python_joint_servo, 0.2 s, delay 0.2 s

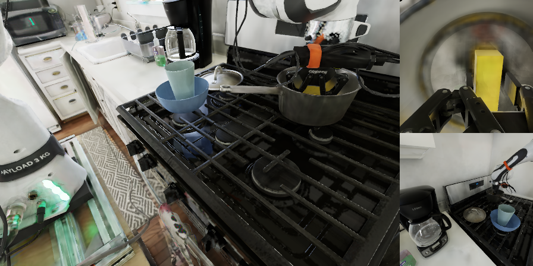R joints -27 39 2 -93 -1 133 -48, 628 -289 54, 0 0 -100, -42 91 0, 44. Camera 117 -498 371, 44 66 -62, 77 -63 -12
arm.servo_j([-0.465, 0.682, 0.039, -1.624, -0.025, 2.321, -0.843])
arm.gripper.move(0.044)

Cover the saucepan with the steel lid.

arm.servo_j([-0.461, 0.683, 0.035, -1.610, -0.025, 2.314, -0.836])
